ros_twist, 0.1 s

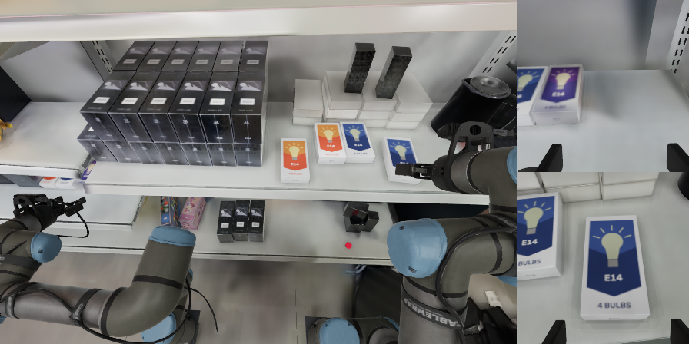R 328 -440 693, 61 -6 -79, -10 -100 0, 87. L 376 676 424, 85 0 -53, 0 -100 1, 88. Camera -57 -76 1187, 60 6 -80, 5 -100 -3

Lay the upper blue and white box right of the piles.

finished: true
